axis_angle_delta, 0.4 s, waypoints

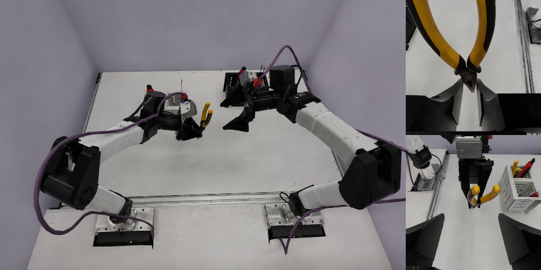R 263 -51 281, -3 98 -19, 100 3 -1, 89. L 268 35 177, 8 -94 -32, -99 -10 5, 20. Camera -172 47 858, 53 -3 -85, -3 -100 2

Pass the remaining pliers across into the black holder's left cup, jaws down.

right position: 0.0 0.0 0.0; rotation: 0.10 0.96 -0.26 0.1; gripper: 8.9
left position: -0.4 -1.1 1.7; rotation: -0.69 -0.38 -0.61 5.5; gripper: 0.0
